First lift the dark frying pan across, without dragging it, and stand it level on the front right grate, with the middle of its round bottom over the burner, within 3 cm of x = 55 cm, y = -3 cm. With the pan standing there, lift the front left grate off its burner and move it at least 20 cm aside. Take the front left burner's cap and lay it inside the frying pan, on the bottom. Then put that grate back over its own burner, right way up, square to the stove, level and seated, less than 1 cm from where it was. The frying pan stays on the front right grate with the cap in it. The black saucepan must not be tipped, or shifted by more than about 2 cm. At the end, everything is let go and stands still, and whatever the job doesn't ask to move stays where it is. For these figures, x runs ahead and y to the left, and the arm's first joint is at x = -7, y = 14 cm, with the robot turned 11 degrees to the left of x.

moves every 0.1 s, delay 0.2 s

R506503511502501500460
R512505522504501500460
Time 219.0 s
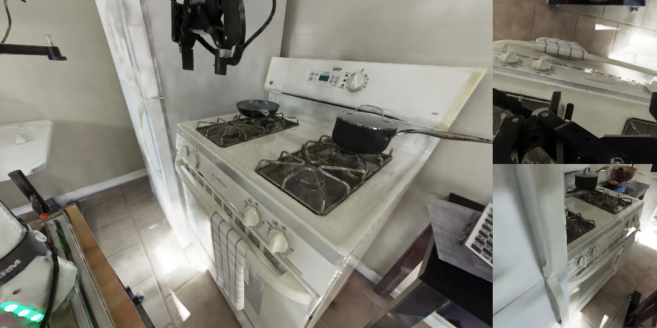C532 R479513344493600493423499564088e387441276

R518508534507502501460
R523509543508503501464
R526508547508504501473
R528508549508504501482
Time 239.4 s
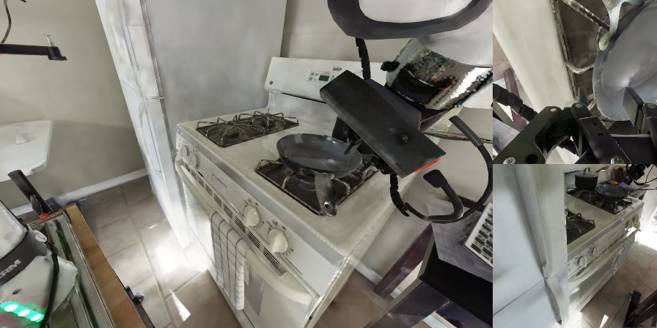C532 R555545328512587548457460581046e434448299

R464501543497494497528
R467503541497494496519
R475501528498496497510
R476499526498497497500
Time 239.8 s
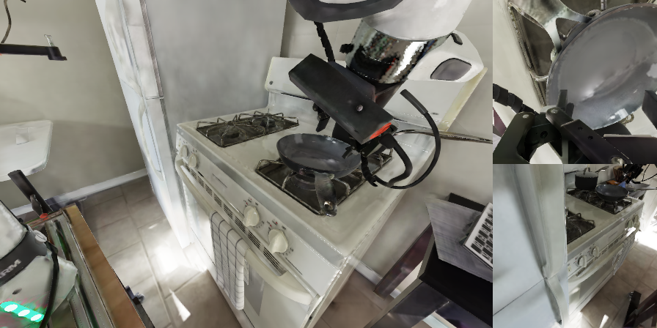C532 R545542340510588547450463579081e426445299

R476499527498496497500
R473499533497495496500
R478498526498497497500
R477499528498497497500
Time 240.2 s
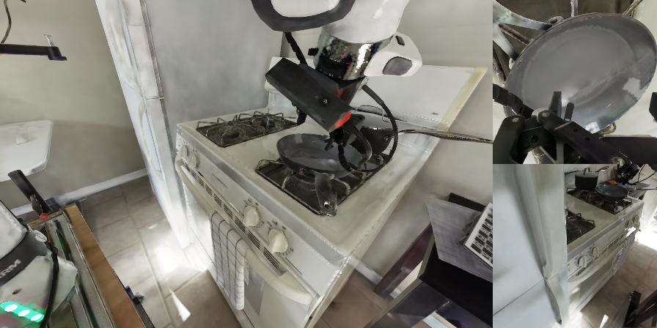C532 R540543348510588546446466577088e422443299

R476499529498496497500
R474499533497495496500
R480499526498497497500
R478499528498497497500
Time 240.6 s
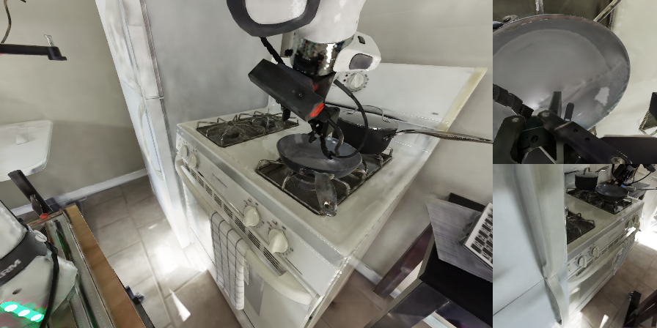C532 R532544359511589544440471574088e419442299

R477499529498496497500
R474500533497495496500
R480499525498497497500
R479499527498497497500
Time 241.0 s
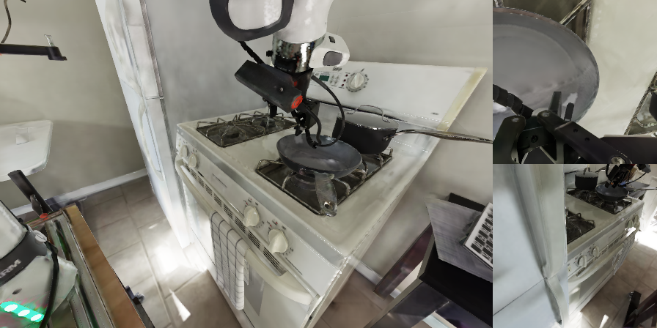C532 R526544369511590542435475572088e416442300

R478499528498496497500
R475500533497495496500
R481499525498497497500
R480500527498497497500
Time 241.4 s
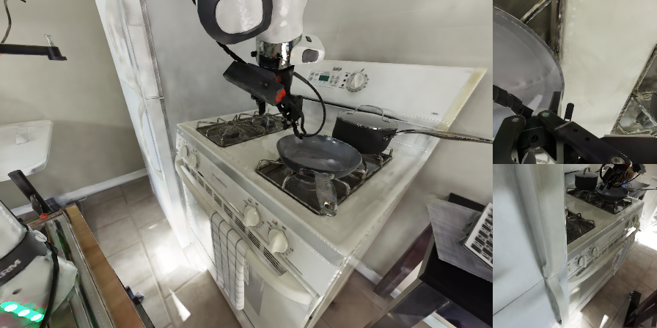C532 R520545378512591540430479569088e414442301

R479500528498496497500
R476500533497495496500
R481500526498497498500
R480501528498497498500
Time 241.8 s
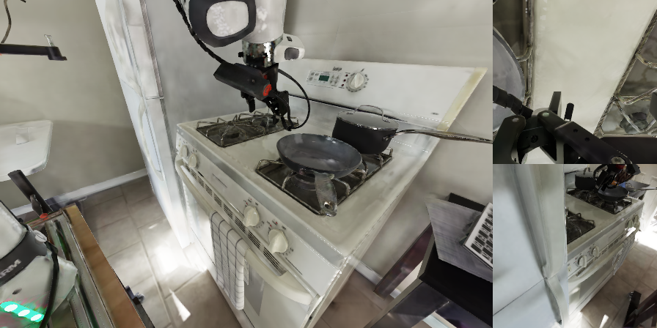C532 R514545386513591539427483566088e413441302

R480502529498497497500
R478502534497496496500
R484503527498497497500
R483504529498497498500
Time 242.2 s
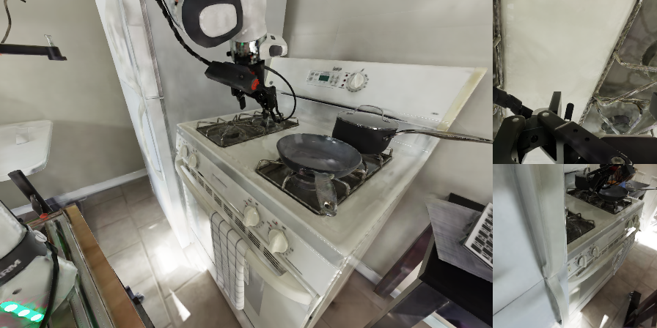C532 R506545396515592537422488562088e412441303

R484506531497496497500
R482506537497495497500
R487506531498497498500
R487506534498497498500
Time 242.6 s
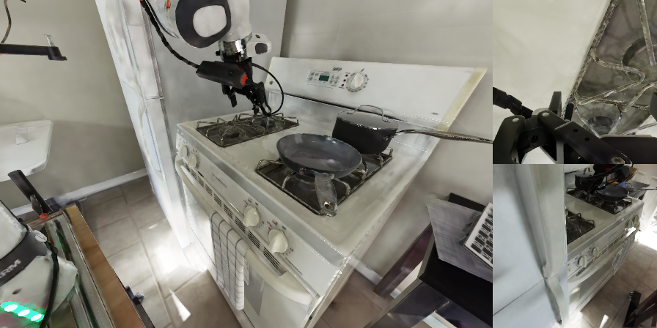C532 R500545404516592536419491558088e411442305

R488506536497497498500
R485507542497496497500
R490506535498497498500
R491513532
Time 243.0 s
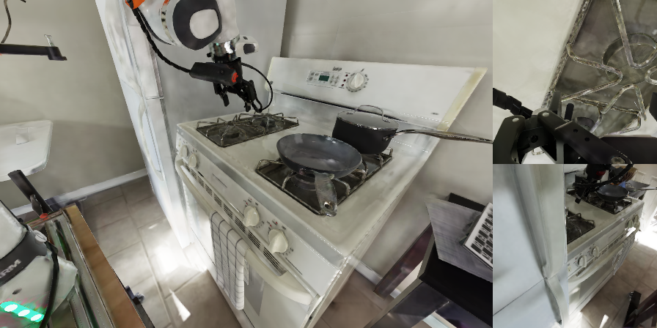C532 R493546413518593534416497553088e411442308

R495518527499499499500
R496521525
R496520524499499500500
R497518522
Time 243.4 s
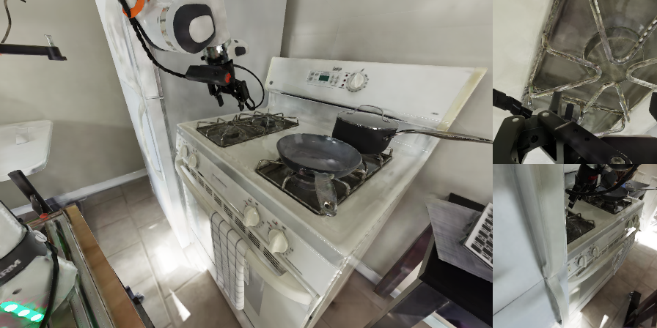C532 R488548421519593533414499551088e413443312

R501512517
R503510514
R504510512
R503511511
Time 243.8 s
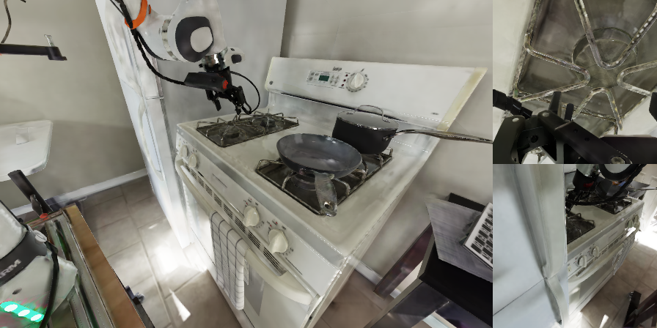C532 R485553425518593533413500549088e414445315

R502512511
R502512512
R502512511
R503510511
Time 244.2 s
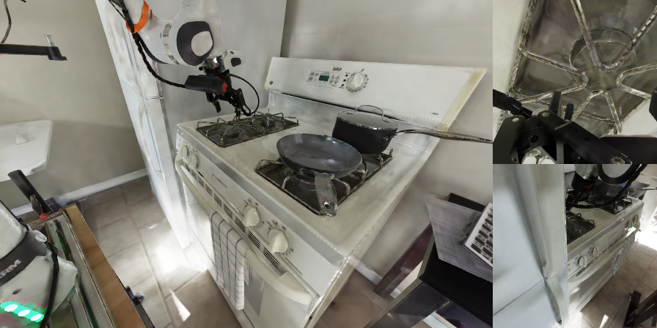C532 R485555426519593533413500549088e415445316

R504508509
R504505508
R504504508
R504503508
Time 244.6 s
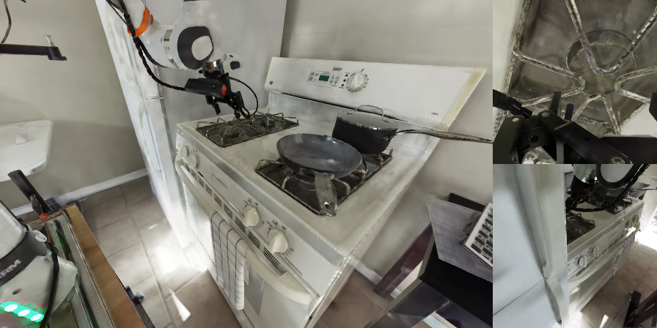C532 R484557427518593533413500549088e416446318

R504503508
R504503507
R504503504
R503502502
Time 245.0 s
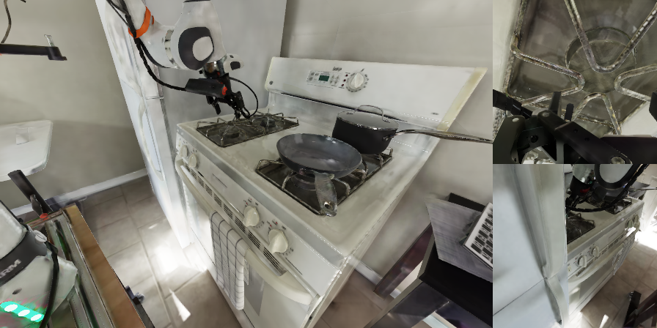C532 R485557428519593533413500550088e416446318

R502501500
R501500498
R500499497
R499499497
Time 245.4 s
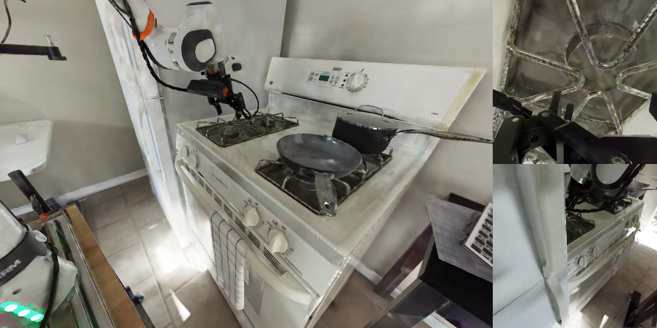C532 R485558430518593533413499550088e417447320

R499499497
R499499497
R498499497
R498499498
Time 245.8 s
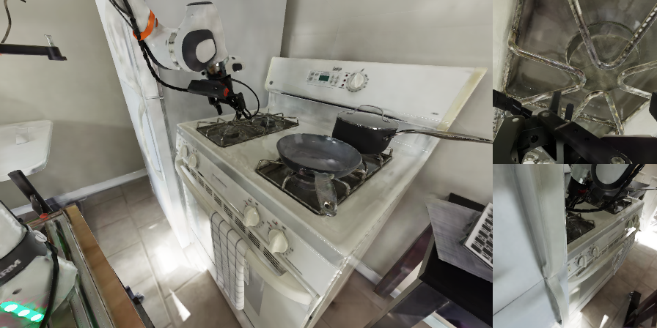C532 R486558429518593533413499550088e418447320

R498499498
R500507501
R502514505
R502514505
R503518507
R504519509
R505518511
R505516511
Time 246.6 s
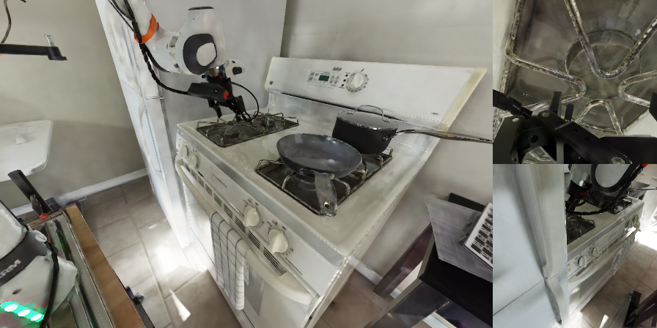C532 R485561429518593531413500550088e418448321

R505514511
R505513510
R504512509
R504512509
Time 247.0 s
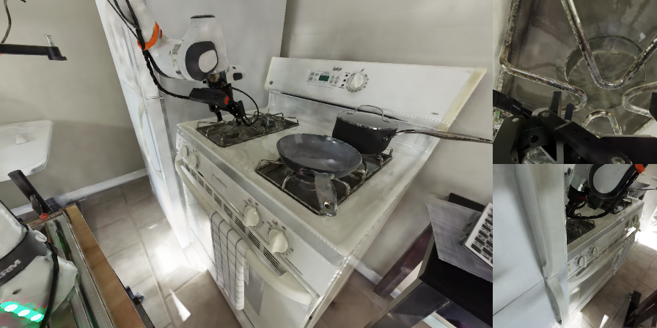C532 R485565429517594531413500550088e420449323

R504511508
R503510507
R503509506
R503508506
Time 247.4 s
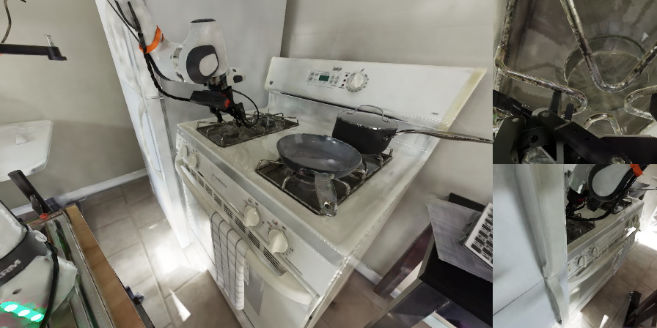C532 R486567430517593531413499550088e421450324

R503507506
R503505505
R502503505
R502500503
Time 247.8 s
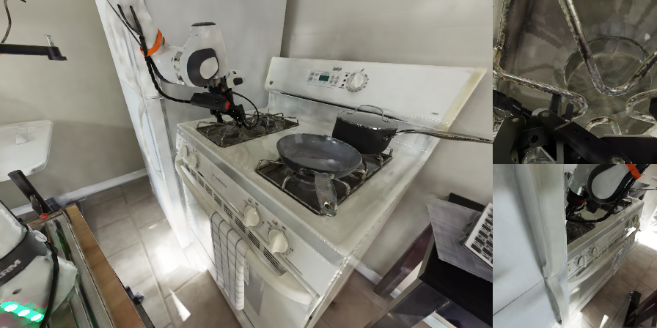C532 R486569431518593532413499550088e422451325

R501498502
R500497501
R500498500
hold
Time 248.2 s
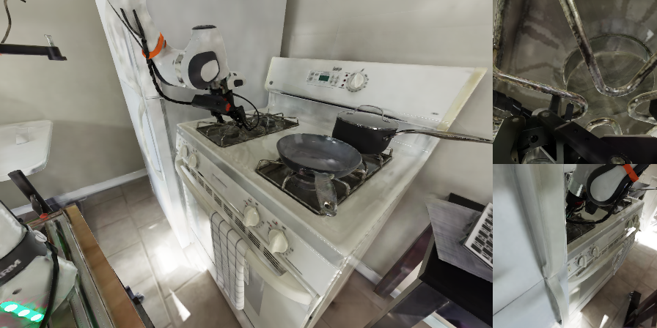C532 R487570432518593532413499550088e422451326

R500499498
R500499498
hold
hold
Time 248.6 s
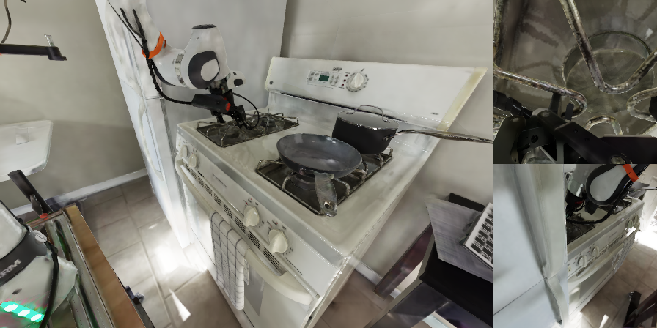C532 R487570432518593533413500550088e422451326

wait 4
R499499499499500500460
R499499499499500500460
R499499499499500500460
R499499498500500500460
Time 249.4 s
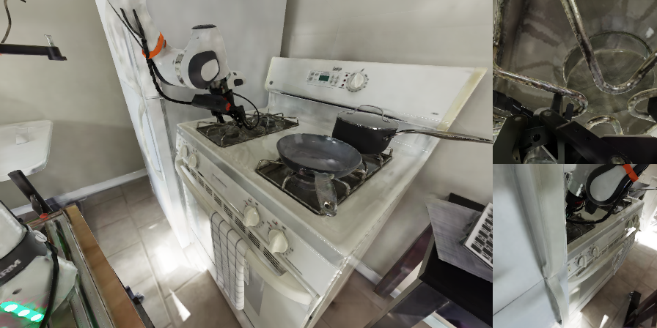C532 R487570432518593533413500550086e422451326

R499499498500500500460
R499499498500500500460
R499499498500500500460
R499499498
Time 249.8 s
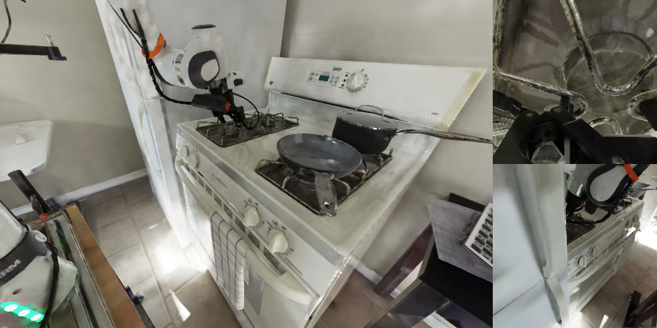C532 R487570432518593532413500550072e422451326

R499499498
R499499498
R499499498
R499487498
R499474498
R501451500
R503432503500502499490
R515439514501505499490
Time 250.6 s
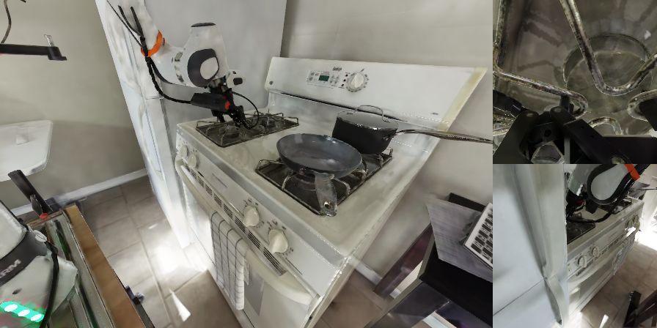C532 R486568431518593532413500550072e421450325

R527455524501508499490
R537475532501510500490
R532492530500508500490
R536501535500508500490
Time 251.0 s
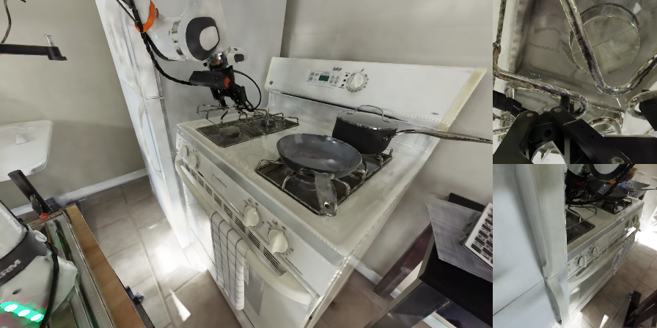C532 R489551432520593531416500555072e418447320

R539505540500509500490
R544504545501511500490
R538503541501508500490
R539503542501508499490
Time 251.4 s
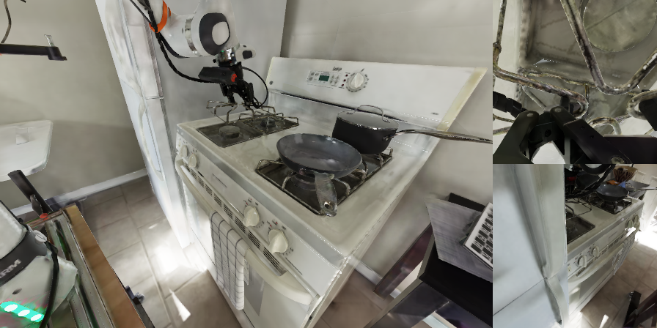C532 R497550437523593528422500562072e421451325

R541503543500509499490
R545502545500511499490
R538502540501508499490
R539503542501508499490
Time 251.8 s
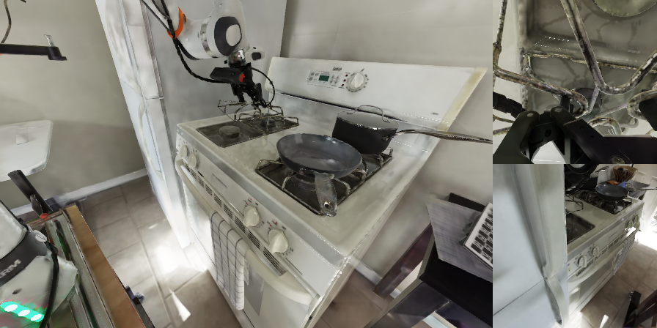C532 R506551443525593526427500569072e426456332

R541504542501509499490
R543504543500510499490
R536504538501508499490
R532510536501506499490
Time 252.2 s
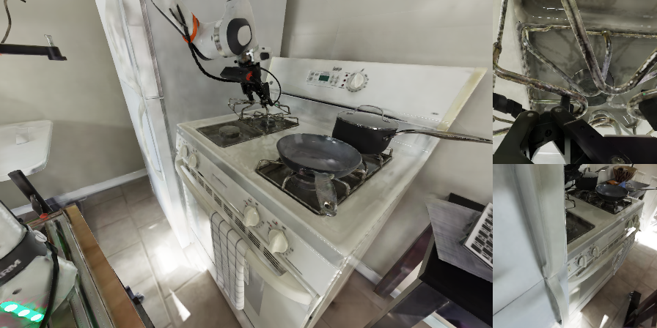C532 R515551451527594523435500576072e430464340

R528514533501505499490
R525516530501504499490
R522515527501504499490
R517515523
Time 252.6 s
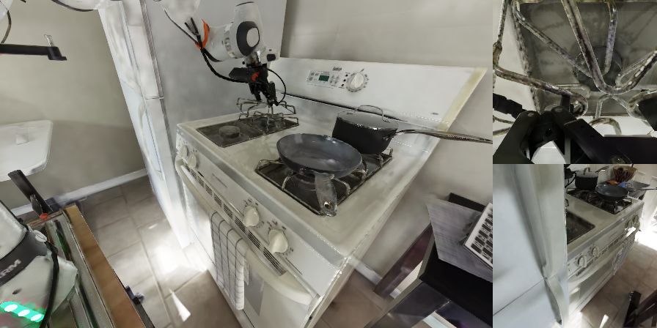C532 R524552458529594520441501581071e435476347

R513514519
R510514516
R508513513
R507513512
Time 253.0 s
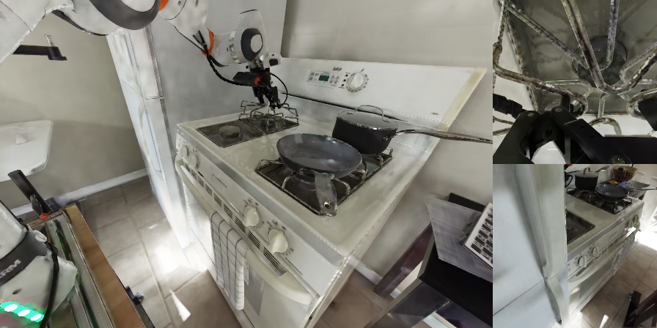C532 R527555461530594519444501583071e438483351

R506513511
R506511510
R506509510
R505506510
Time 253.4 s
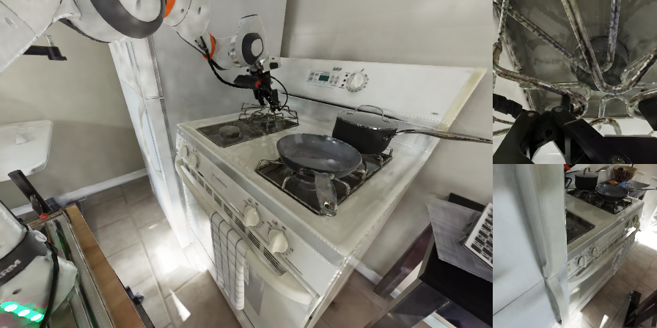C532 R528559462530594519444501583071e439486352

R505505509
R505504509
R505504509
R504504508
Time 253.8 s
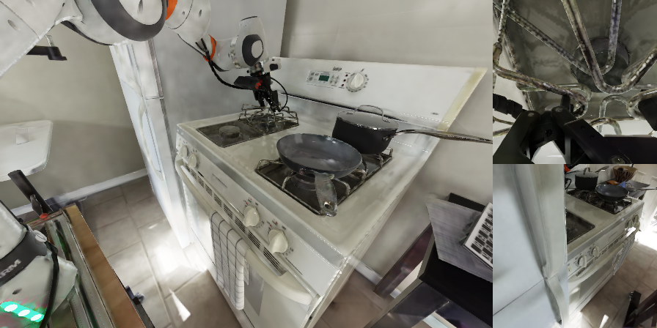C532 R529559462530594519444501583071e439487353

R503503507
R502503504
R501503502
R500503500
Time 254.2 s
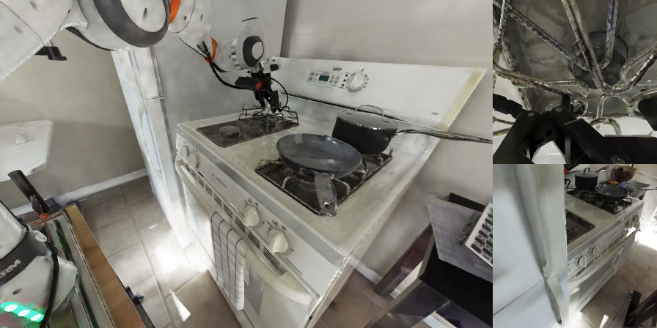C532 R530560464531593520444501583071e440489354

R500503499
R500502498
R500502498
R499502498
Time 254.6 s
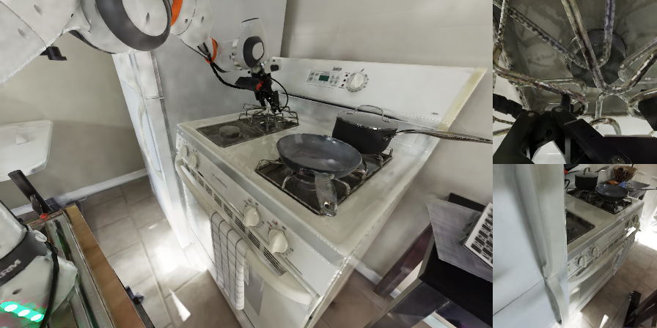C532 R530560465530593520444500583071e440490354

R499502498
R500502498
R499502498
R499502498
R499502498499499500518
R500502498499499500518
R500502498499499500518
R500502499500500500512
hold
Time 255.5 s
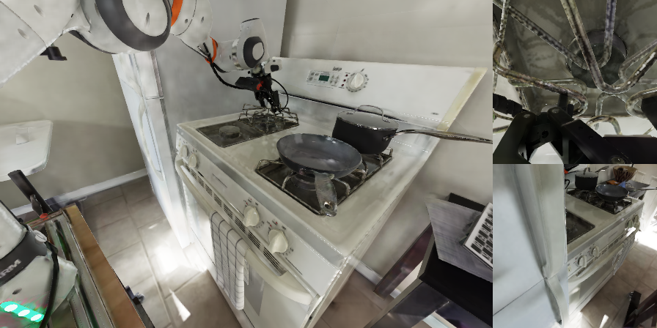C532 R530560465530593520444501583080e440491354

R499497501
R499496501
R499496501
R499496501
R499496501
R499497501
R498497500
R494486497
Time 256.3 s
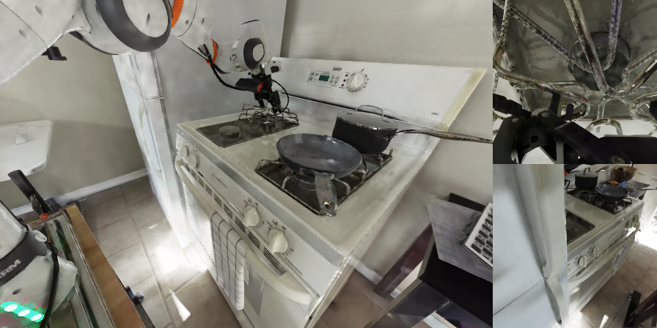C532 R530561464530593520443501582088e440491354

R490476494
R475467483498500503500
R461463473496499506500
R452473465493499509500
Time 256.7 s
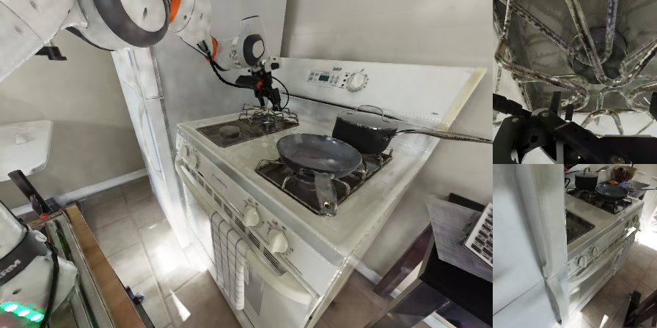C532 R530557464531593521444500583088e439488353

R448485459491498511500
R448496458491498511500
R459503466492498509500
R460505466492498509500
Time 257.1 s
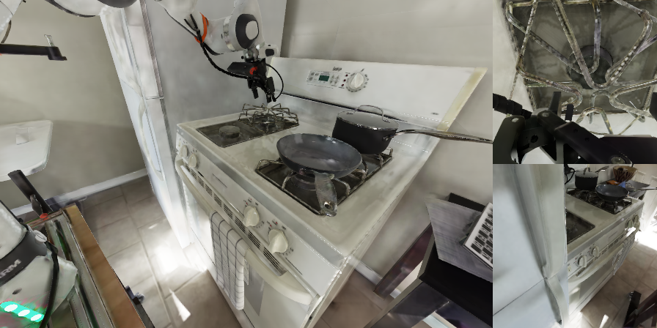C532 R521548459526595518443500582088e435476348

R459504466492497509500
R456502464492497510500
R464500471494497509500
R463499470494496509500
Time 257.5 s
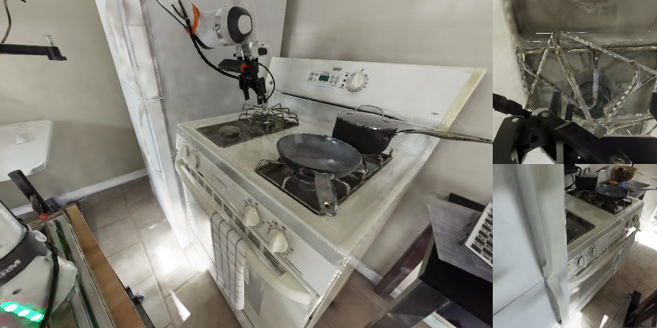C532 R508549450517598511443501582088e431467343

R462500468493496509500
R458501466493496510500
R466500472494496508500
R469507475495496507500
